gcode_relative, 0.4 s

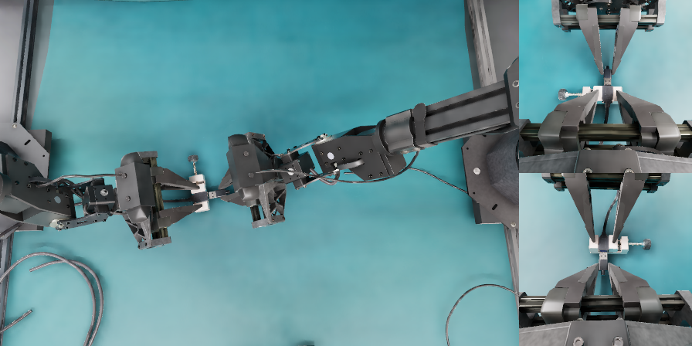R -28 58 26, -16 78 -60, 98 21 0, 13. L -38 112 36, 15 -80 -58, -98 -18 0, 26. Camera -127 -3 673, 20 0 -98, -2 -100 0

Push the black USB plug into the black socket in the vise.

T1 G91 G1 X-1.0 Y1.4 Z-0.1 A0.0 B0.0 C0.0 S0.0
T2 G91 G1 X-0.1 Y-0.6 Z0.0 A0.0 B0.0 C0.0 S25.9
